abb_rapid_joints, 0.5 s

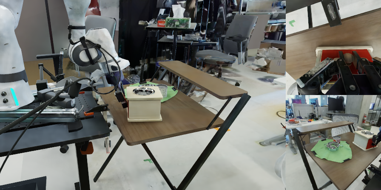R joints -3 25 -15 -153 -20 196 19, 446 -109 58, 28 -8 -96, 24 97 -1, 24. Camera 213 -1038 486, 30 88 -37, 95 -32 0
MoveAbsJ [-2.6,25.3,-14.9,-153.3,-20.0,196.4,19.1], vmax, fine, tool0;
g_MoveTo 24.0;

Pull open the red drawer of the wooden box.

MoveAbsJ [-2.2,24.7,-15.4,-155.6,-19.8,197.8,19.1], vmax, fine, tool0;
g_MoveTo 0.0;
